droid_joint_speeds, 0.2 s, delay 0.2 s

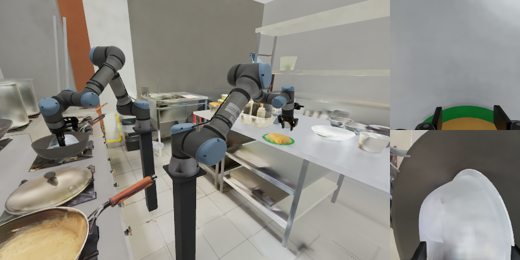R joints -46 -115 -101 -81 61 -134, 526 -212 68, 5 -62 -78, -7 78 -62, 88. L joints -260 -140 -63 -50 88 9, -875 352 70, -31 -1 -95, -1 100 -1, 61. Camera 327 997 461, -49 -81 -33, -85 52 1

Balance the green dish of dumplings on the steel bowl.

[0.10, 0.05, 0.30, -0.40, 0.05, 0.10, 0.00, 0.00, 0.00, 0.00, 0.00, 0.00, 0.00, 0.31]
